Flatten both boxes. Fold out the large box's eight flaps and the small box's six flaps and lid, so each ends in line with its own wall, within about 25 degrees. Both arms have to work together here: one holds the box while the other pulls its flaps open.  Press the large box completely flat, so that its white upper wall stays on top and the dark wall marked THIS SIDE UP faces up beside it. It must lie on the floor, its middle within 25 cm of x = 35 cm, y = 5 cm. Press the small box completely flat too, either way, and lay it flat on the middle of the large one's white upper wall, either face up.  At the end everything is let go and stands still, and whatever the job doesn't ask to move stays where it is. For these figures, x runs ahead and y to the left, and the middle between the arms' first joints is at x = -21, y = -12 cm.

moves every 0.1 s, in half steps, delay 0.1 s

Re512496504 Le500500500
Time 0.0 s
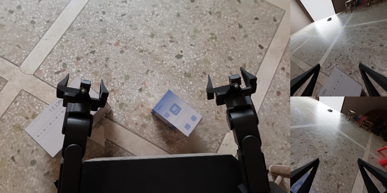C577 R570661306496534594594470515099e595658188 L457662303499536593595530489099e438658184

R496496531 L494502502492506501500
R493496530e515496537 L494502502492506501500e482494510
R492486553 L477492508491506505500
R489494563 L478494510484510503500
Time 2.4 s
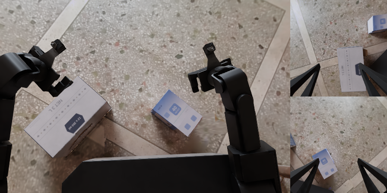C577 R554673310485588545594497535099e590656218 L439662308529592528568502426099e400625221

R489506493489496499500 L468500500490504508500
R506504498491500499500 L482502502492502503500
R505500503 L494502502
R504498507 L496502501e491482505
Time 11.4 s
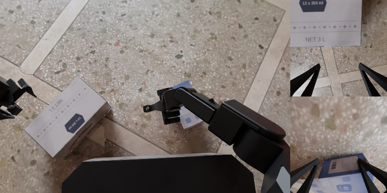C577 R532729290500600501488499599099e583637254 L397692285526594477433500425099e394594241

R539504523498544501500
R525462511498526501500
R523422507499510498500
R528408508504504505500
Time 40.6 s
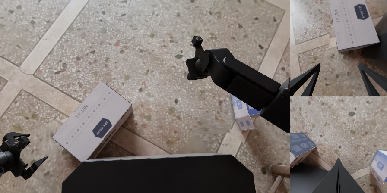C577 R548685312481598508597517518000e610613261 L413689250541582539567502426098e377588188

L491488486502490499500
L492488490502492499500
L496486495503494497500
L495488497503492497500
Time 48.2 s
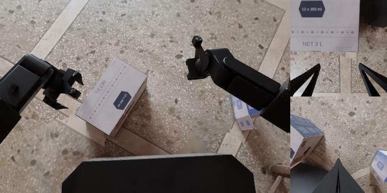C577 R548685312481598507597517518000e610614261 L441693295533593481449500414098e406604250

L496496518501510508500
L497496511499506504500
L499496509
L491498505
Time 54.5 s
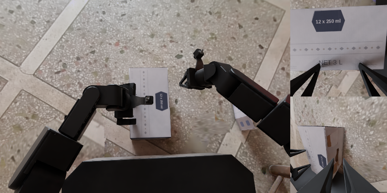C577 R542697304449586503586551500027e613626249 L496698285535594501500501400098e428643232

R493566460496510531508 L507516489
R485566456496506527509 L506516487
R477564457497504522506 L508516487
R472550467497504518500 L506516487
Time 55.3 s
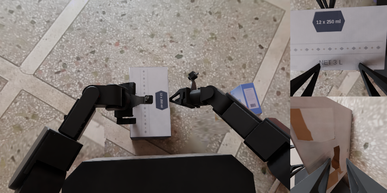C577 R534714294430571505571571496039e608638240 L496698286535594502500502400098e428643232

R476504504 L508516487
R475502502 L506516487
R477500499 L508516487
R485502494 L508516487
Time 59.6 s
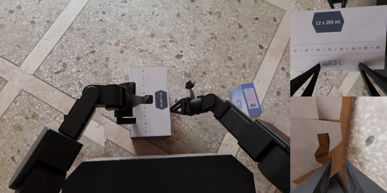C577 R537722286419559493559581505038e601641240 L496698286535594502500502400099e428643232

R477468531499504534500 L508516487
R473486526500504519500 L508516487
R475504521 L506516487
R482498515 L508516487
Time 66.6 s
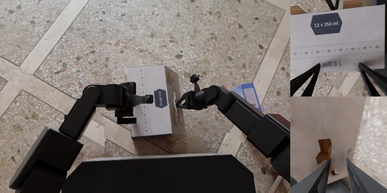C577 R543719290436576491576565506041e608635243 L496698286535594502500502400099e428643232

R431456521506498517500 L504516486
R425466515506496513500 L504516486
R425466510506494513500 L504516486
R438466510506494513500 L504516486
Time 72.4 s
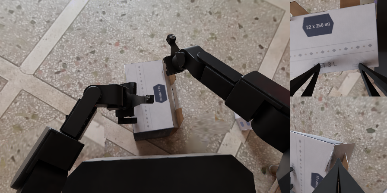C577 R529701325470595511591524534000e589619267 L497698286535594502501501400098e429644232

R501506497 L500512487
R501506497 L500512487
R513512483492504490540 L500512487
R527516472485506480540 L500512487
R532520475489500485529 L500512487
R539526483495498491509 L500512487
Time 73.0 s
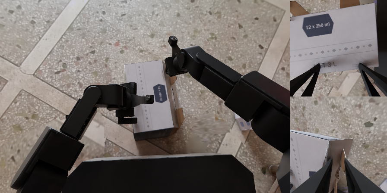C577 R532702322477597506593520530034e589619267 L497698286535594501501501400098e429644232

R556538492498500494500 L500512487
R572552495 L500512487
R585570495502504493500 L498512488
R587578494506502492500 L500512487
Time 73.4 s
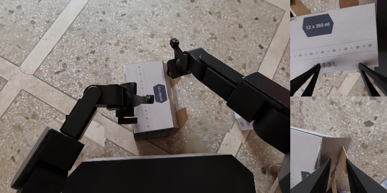C577 R536706322476597507592520534039e590620266 L497698286535594501501501400098e429644232

R566570489515496495500 L500512487
R551560489526492496500 L498512488
R540554482528488497500 L498512488
R535554480528486497500 L498512488
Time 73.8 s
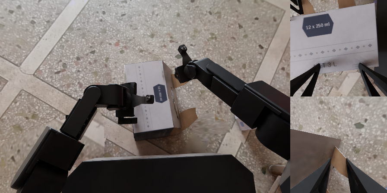C577 R546717324476594523591513540039e592624263 L497698286535594501501501400098e429644232

R524566477516490499500 L498512488
R522580478505496496500 L498512488
R529566486499502492500 L498512488
R518560484496502493500 L498512488
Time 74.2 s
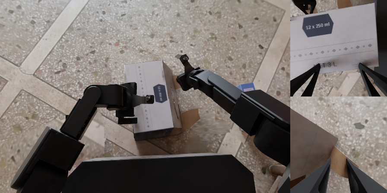C577 R548727322473590534588508548039e590628260 L497698286535594501500501400098e429644232

R515562487 L498512488
R512552485498502494500 L500512481
R517534482496504493500 L501512472
R521516487496502495500 L501512466
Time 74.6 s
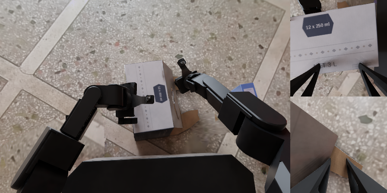C577 R547734321473590533587508548039e580631261 L497698285535594502501502400098e429644231

R516510490 L500512462
R514510491 L498512463
R514510491 L496514463
R518482479 L491514473
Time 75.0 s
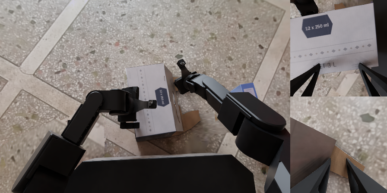C577 R547735321474591533588508548039e584630260 L499698281536593501500502400098e429645229

R523456467 L488514483
R511438463502494506500 L485514488495498504500
R480442467496494512500 L485514488495498504500
R455448467489492518500 L486514490
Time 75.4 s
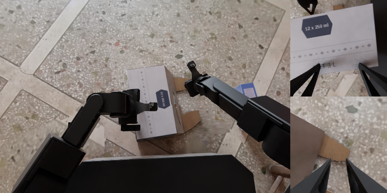C577 R558729316480593532589504545039e598628257 L500698279536593501499501400098e429646228

R451454466481496525500 L485514492
R470458466475500527500 L485514492
R493468473474502523500 L485514492
R492474471473502522500 L485514492
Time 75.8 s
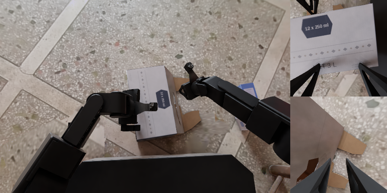C577 R550721307464592516586526545039e604626255 L500698279536593501499501400098e429646228

R482480472472504522500 L485514492
R480484473472504524500 L485514492
R489492479475504519500 L485514492
R494498481478504516500 L485514492
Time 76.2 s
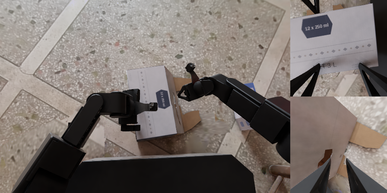C577 R546717300449586495579550535039e606626254 L500698279536593501499501400098e429646228

R491498486482504515500 L485514492
R485498494490502508500 L485514492
R482498496492502507500 L485514492
R478494491489500512500 L487514492
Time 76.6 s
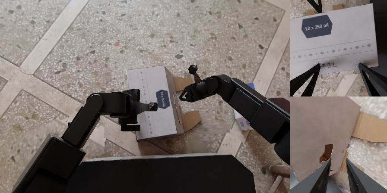C577 R547716297444582488577557530039e606627253 L500698279536593501499501400098e429646228

R482494489487502513500 L485514492
R484498489487502511500 L485514492
R484496491489502510500 L487514492
R484498497494502506500 L485514492
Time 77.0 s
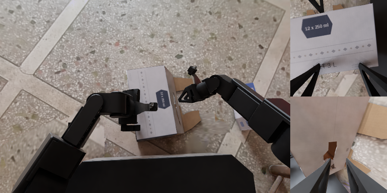C577 R545715295439577481573564524039e605628253 L500698279536593501499501400098e429646228

R487498500 L485514492
R487498500 L485514492
R488498502 L485514492
R487498500 L485514492
R488498502 L485514492
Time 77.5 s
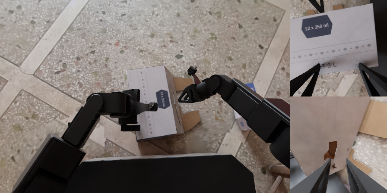C577 R545715295438576480572565523039e604628253 L500698279536593501499501400098e429646228

R489498499 L485514492
R494498500 L485514492
L485514492
L485514492
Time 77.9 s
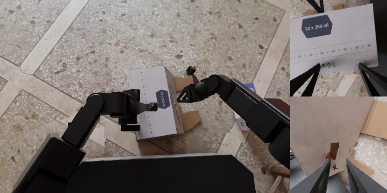C577 R544715295437575480571566523039e603629253 L500698279536593501499501400098e429646228

L485514492
L485514492
L485514492
R494516494503500495500 L485514492
R492528490503500491500 L485514492
R488532483503496489500 L485514492
R489524485501496491500 L485514492
R490518489 L485514492
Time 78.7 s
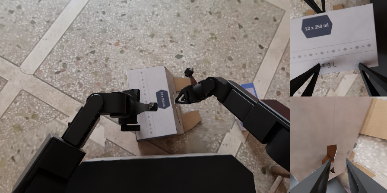C577 R542719294440578482575563523039e602630253 L500698279536593501499501400098e429646228

R494516494 L485514492
R494518494 L485514492
R495522491 L485514492
R497522492 L485514492
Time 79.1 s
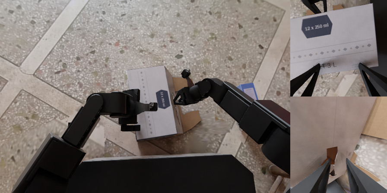C577 R540721293440578482575562523039e599631253 L500698279536593501499501400098e429646228

R497522492 L485514492
R500516494 L485514492
R503510495 L485512492
R505508496 L485514492
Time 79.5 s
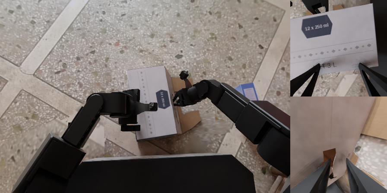C577 R539723293441578482575562523039e597632254 L500698279536593501499501400098e429646228

R505506496 L485514492
R505506496 L485512492
R503506497 L485514492
R501504497 L485514492
L485514492
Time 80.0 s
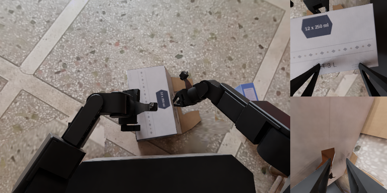C577 R539724292441579482575562524039e597632254 L500698279536593501499501400098e429646228

L485514492
L485514492
L485514492
L485514492
L485514492
L485514492
R509502503 L485512492
R518504504501500497500 L485514492
R527498506504502482500 L485514492
R536490507510502467500 L485514492
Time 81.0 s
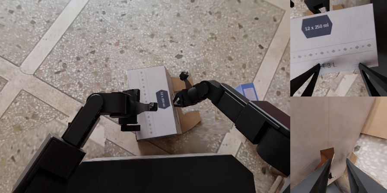C577 R539724292443580482576560524040e597632254 L500698279536593501499501400098e429646228

R542476507512498466500 L485514492
R542474505513496468500 L485512492
R534468508513496468500 L485514492
R535464509513496468500 L485514492
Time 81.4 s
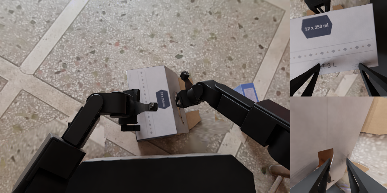C577 R545722293468594490590534527041e603628254 L500698279536593500499501400099e429646228

R533458510513496468500 L485514492
R533456510511498469500 L485514492
R530454509511498469500 L485514492
R531454511513498468500 L485514492
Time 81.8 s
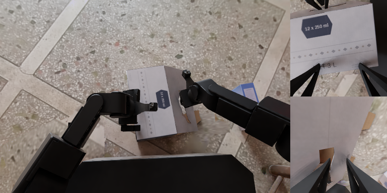C577 R552717294492600497595508529040e604625256 L500698279536593500499501400099e429646228

R518468509507496483500 L485514492
R509480508 L485514492
R506452506501502504500 L485514492
R503418508501502508500 L485514492
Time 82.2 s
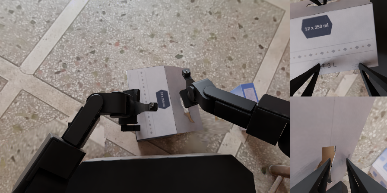C577 R553714293500600499595500530040e605622258 L500698279536593500499501400099e429646228

R511420509499504523512 L485514492
R520440508498508532512 L485514492
R542464501496512531519 L485514492
R543480490492512532513 L485514492
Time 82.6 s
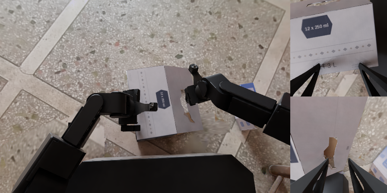C577 R554702293484599496595516528053e615617255 L500698279536593500499501400099e429646228

R541486484492512532518 L485514492
R542484492492512532513 L485514492
R544488494493514530519 L485514492
R547496497492516528513 L485512492
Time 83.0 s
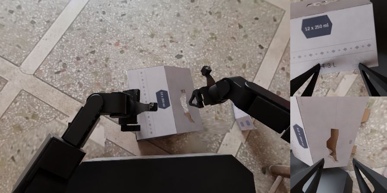C577 R557699289459591491588542522076e625617246 L500698279536593500499501400099e429646228

R539506491491514530513 L485514492
R534514495492514528508 L485514492
R528522495494514527508 L485514492
R522524497496512525505 L485514492
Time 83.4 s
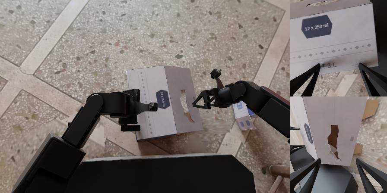C577 R560700286438578489577563515092e628619240 L500698279536593500499501400099e429646228

R519522500495510516500 L485514492
R509518503497508511505 L485514492
R496510506498506513505 L485512492
R496510501498506513500 L485514492
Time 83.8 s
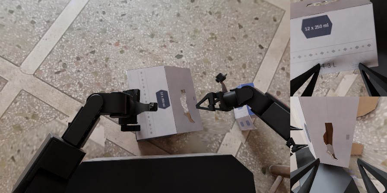C577 R563704285429570491569572510098e628622237 L500698279536593500499501400099e429646228

R502512499497506511500 L485514492
R504512499497506511500 L485514492
R501508504499506511500 L485512492
R501504504498504507500 L485514492
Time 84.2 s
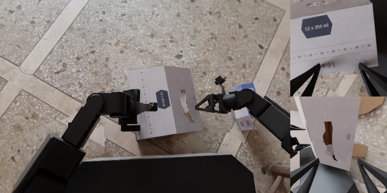C577 R562707284423564491563577508099e626625236 L500698279536593500499501400099e429646228

R502498506 L485512492
R503494508 L485512492
R501492508 L485512492
R501492508 L485514492
